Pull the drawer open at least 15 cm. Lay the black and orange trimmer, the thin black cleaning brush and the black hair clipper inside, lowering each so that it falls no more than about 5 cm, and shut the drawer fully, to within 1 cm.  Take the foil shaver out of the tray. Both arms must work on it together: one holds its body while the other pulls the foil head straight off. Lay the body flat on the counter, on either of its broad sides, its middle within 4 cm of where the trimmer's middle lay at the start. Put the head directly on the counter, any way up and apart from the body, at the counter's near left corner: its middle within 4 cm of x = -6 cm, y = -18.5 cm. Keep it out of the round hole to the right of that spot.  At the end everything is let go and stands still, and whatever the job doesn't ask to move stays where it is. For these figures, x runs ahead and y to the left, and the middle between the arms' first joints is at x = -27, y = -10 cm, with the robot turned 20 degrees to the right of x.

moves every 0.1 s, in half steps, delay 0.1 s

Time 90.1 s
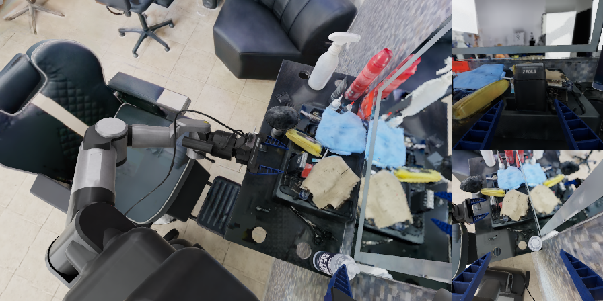C570 R559605233532580550586497449102e515570142 L551680308596495471471500404074e424658315

L528498489
L528498489
L528498489
L528498489
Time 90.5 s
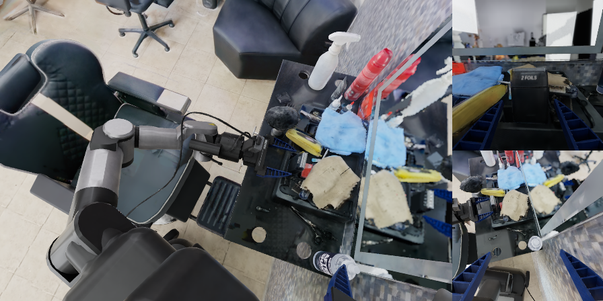C570 R559605233532580550586497449102e515570142 L556680306596494471471499404074e428659315

L520498492
L511498494
L509500497
L506500497501500501460
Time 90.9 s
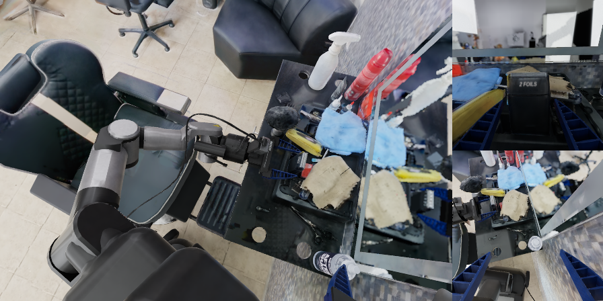C570 R559605233532580550586497449102e515570142 L559679305596494471471500404074e431660315

L504500499501500501460
L501500499501502499460
L501500499501500499460
L501500499500500500460
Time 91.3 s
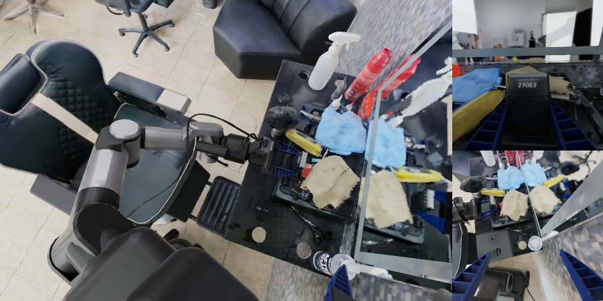C570 R559605233532580550586497449102e515570142 L560679305596494471471500404055e431659315

L500500497500500500460
L501454496501504501490
L506408494504506504490
L493406493508518509490
